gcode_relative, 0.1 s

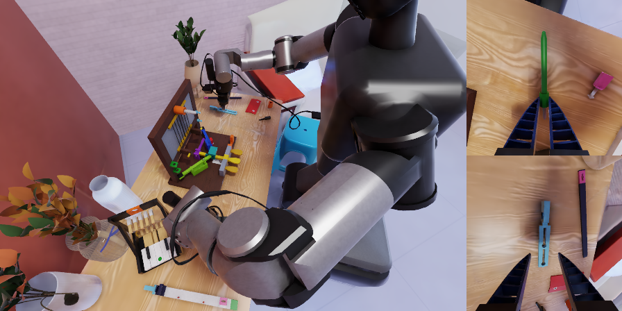R 454 -348 66, 9 -26 -96, 1 -97 26, 50. L 318 307 43, -21 -9 -97, -34 94 -1, 15. Camera 220 458 796, 13 -55 -83, -97 -22 -1

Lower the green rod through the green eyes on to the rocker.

T1 G91 G1 X-0.2 Y-2.7 Z-0.7 A3.2 B0.2 C-0.2 S49.3
T2 G91 G1 X0.0 Y0.0 Z0.0 A0.0 B0.0 C0.0 S0.0
